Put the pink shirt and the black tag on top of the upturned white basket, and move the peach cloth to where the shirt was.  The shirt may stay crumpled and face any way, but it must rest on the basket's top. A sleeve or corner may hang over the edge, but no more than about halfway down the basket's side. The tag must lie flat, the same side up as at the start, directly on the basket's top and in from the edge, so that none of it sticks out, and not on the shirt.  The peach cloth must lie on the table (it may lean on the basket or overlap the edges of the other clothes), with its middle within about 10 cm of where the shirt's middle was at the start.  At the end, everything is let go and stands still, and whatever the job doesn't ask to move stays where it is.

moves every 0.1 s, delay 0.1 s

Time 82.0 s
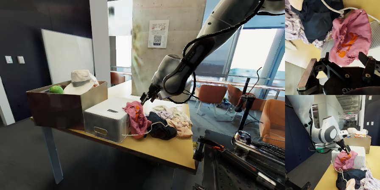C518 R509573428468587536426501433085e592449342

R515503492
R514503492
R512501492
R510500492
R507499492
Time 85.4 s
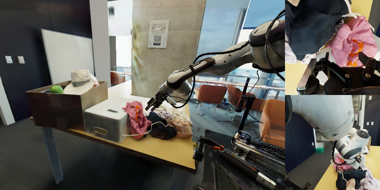C518 R512592438442581495448458425085e627485373

R469521497498498504500
R476514496
R480512497
R483511497
R485512497
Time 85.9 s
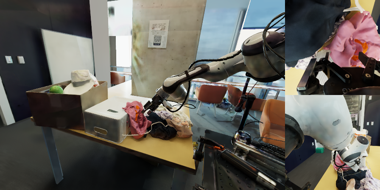C518 R506598439439579493450455426085e623494373

R484513496
R484514495
R484513495
R486511495500498501460
R488509495500498501460
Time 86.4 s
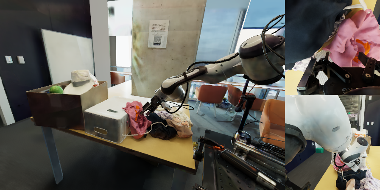C518 R504600439439579493450455426084e621496373

R490507496500498501460
R491507496500499500460
R492506496500499500460
R493506496500499500460
R496507498501499500460
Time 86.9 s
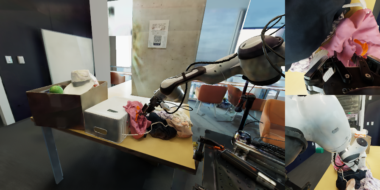C518 R502601438438578492451454426040e620497373

R500508501501500499465
R503510500501500498475
R504511499500500498483
R503509498500500499483
R502507498500499499483
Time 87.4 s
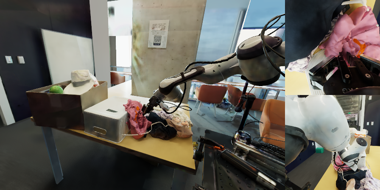C518 R501601438438578492451454426017e618497373

R501505498
R500504498
R500503498
R500502498
R500502498
R500502497
R500502497
R500502497
R500502497
R500502497
R500502497
R500502497
R500502497
R500502497
R500502497
R500502497
R500502497
R501487497
R503471496
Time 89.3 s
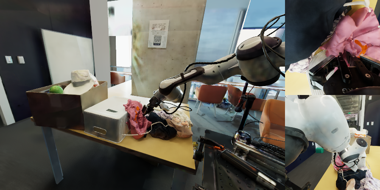C518 R501602438439579493451455425017e618497373

R505456495
R506442494
R507429493500500500490
R508421493
R506413493503504497490
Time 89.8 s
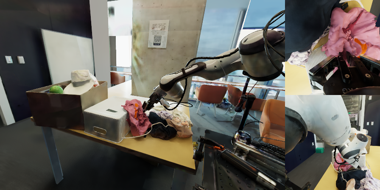C518 R501593439439579494452456424017e619491372

R507431491502504497490
R505428491506505494490
R505426492509507493490
R506419496512509491490
R506414498514510490490
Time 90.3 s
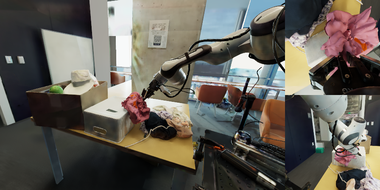C518 R500569441441581501448463423017e620473369

R506410499515511489490
R500419504515511489490
R495430509515511489490
R486453515514509490490
R478471520511508492490
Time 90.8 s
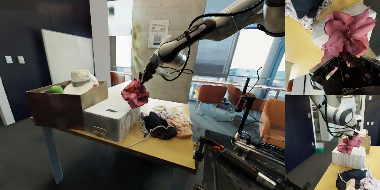C518 R495542444450584522437483424017e611454357

R475485523509507493490
R471496527507507495490
R468502530506506496490
R468505530506506497490
R473506527505505498490
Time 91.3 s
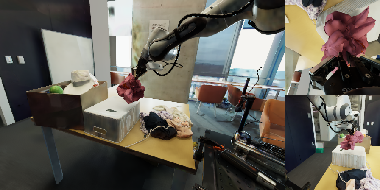C518 R485536450459585534432497426017e598456353

R478509523503505499490
R484509520501504500490
R488509518501504500490
R491508517501504500490
R494506515500503500490
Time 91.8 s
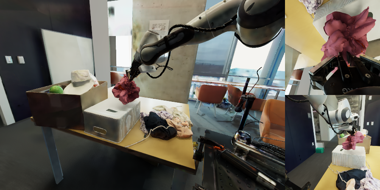C518 R477540455461584537431500427017e590467354

R495505513500503501490
R496504513500503501490
R496504512
R497504511
R499502510
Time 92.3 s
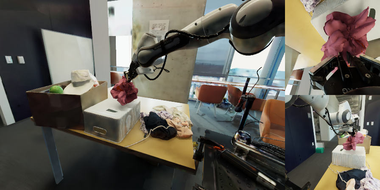C518 R474543457461584537431500428017e587474354

R501501509
R504499509
R505498508
R506498508
R506498507
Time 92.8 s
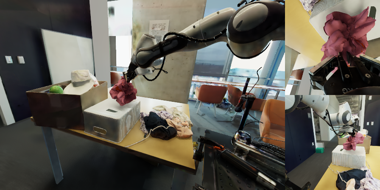C518 R472543457461584538430500428017e586477354

R505499506
R504500504
R503500503
hold
hold
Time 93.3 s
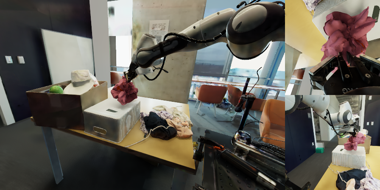C518 R474543459462584539430501429017e586478355

R499500498
R498500497
R499500498
hold
hold
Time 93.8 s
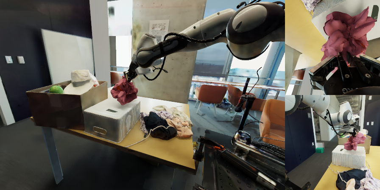C518 R473543459461584538429500429017e586478355

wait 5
R499510502
R497520504
R495527506
R494527508
R492523508
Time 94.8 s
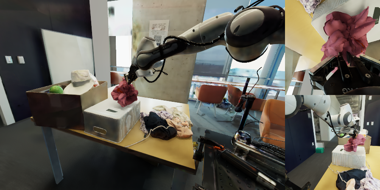C518 R474548460462585537429499430017e586481355

R492515507
R493515505
R494516503501498498490
R494516502501498498490
R494516501501497498490
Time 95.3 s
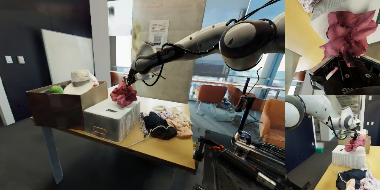C518 R473552462461584539428499431017e583489355

R494516500501497498490
R495516500501497498490
R495514499
R495511498501497499540
R495509497500497499540
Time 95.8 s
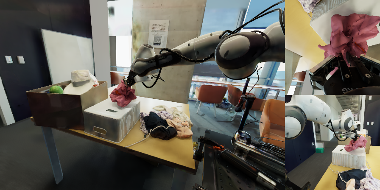C518 R472556463462584539428500431018e581497354

R496507496500497499540
R494503496500498500540
R493500496500498501531
R492498495500498501522e496506496
R494498497501498500513e497503497
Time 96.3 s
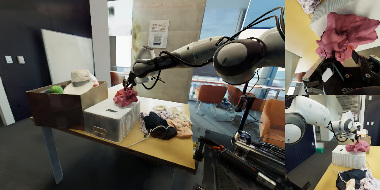C518 R472558463463584538428500430058e580502353

R497498498501499500505
hold
R502500502
R504500504e503498503
R504500504e503498503
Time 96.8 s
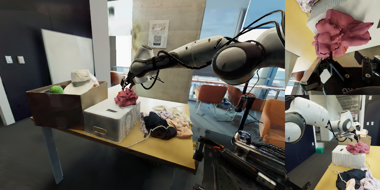C518 R470558462462584538430501429067e579503352

R503501503
R503502501
R501503499
R500502498
hold
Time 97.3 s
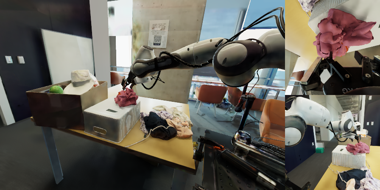C518 R471558463461584538430500429067e580503353

hold
R502499501
R502499502
R501499501
hold
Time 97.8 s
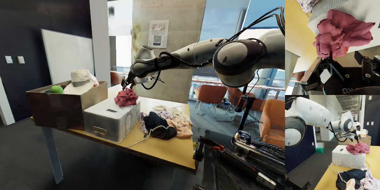C518 R471558463462584538429500429067e580502353

hold
hold
R502491497500500500507
R508483492500500500507
R509482491500499500505
R520467483
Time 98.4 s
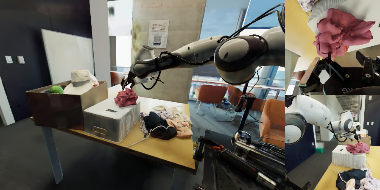C518 R471557463461583540429500430074e582498354

R533470478497498496500
R545476473496497494500
R548485473495496493500
R553496473495496492500
R555504474495495492500
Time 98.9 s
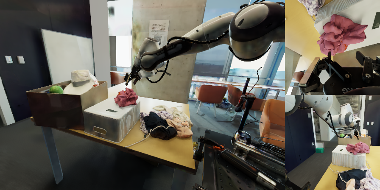C518 R479548458463586536430500428074e591476358

R556508474495494492500
R556508475495494492500
R556506476495494493500
R556505477495494493500
R556504477494493493500
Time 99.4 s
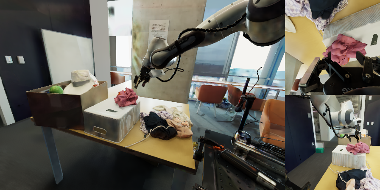C518 R497551452470591529434502425074e602462359

R556504476494493493500
R555504476493494493500e525466487
R555504476493494492500e523467486
R555503476493495492500
R555502477493495492500
